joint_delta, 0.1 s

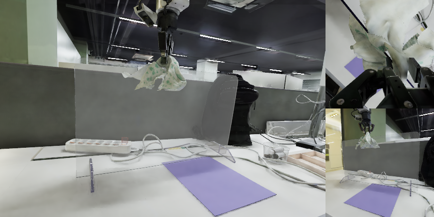R joints -11 13 21 -92 -7 106 137, 634 74 425, 4 -3 -100, 79 -61 5, 32. Camera 53 317 310, 92 -39 -10, -38 -92 6

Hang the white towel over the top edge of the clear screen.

R501499500497500502501531
